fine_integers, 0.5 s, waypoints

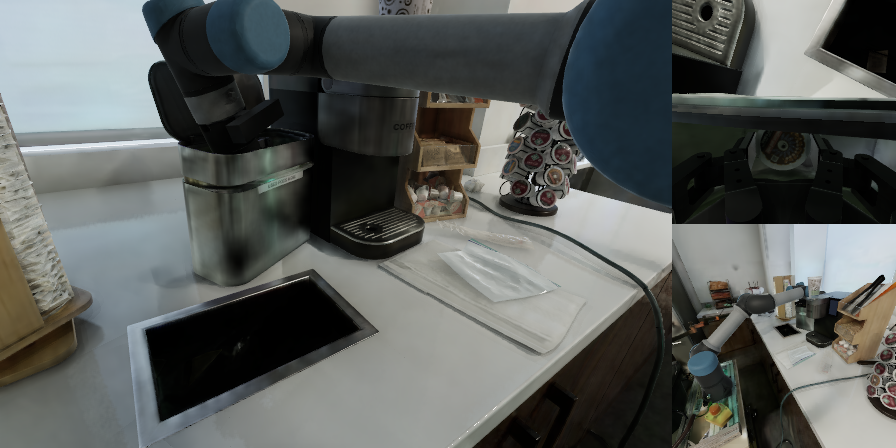R 789 263 116, 2 -35 -94, -43 84 -32, 46. Camera 271 471 320, 74 -53 -41, -57 -82 4
78860,26304,11565,6765,-29592,5388,4611

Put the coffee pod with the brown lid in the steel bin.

78814,26369,11102,6784,-29523,5358,606
